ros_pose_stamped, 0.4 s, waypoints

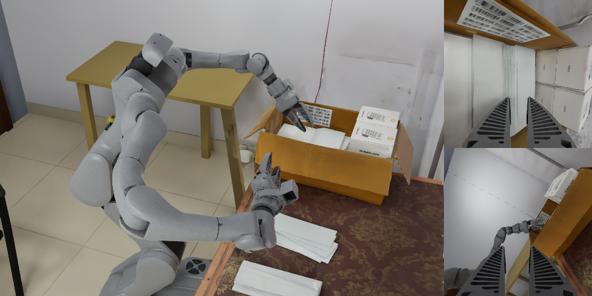R 394 -62 370, 0 100 0, 47 0 -88, 49. L 494 448 205, 67 -15 -73, 72 -12 68, 34. Base. Camera 476 -1348 1301, -15 81 -56, 98 19 0
right_pose: {position: {x: 0.3944, y: -0.0619, z: 0.3697}, orientation: {x: -0.685, y: -0.171, z: -0.173, w: 0.687}}
right_gripper: {position: 0.0493}
left_pose: {position: {x: 0.4943, y: 0.4478, z: 0.2052}, orientation: {x: 0.714, y: 0.596, z: 0.225, w: 0.292}}
left_gripper: {position: 0.0339}
base: {forward: 0.0000, left: 0.0000, turn_left: 0.000}

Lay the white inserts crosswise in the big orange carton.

right_pose: {position: {x: 0.3944, y: -0.0621, z: 0.3695}, orientation: {x: -0.685, y: -0.171, z: -0.173, w: 0.687}}
right_gripper: {position: 0.0497}
left_pose: {position: {x: 0.5000, y: 0.4448, z: 0.2911}, orientation: {x: 0.676, y: 0.566, z: 0.290, w: 0.372}}
left_gripper: {position: 0.0353}
base: {forward: -0.0001, left: 0.0000, turn_left: 0.000}
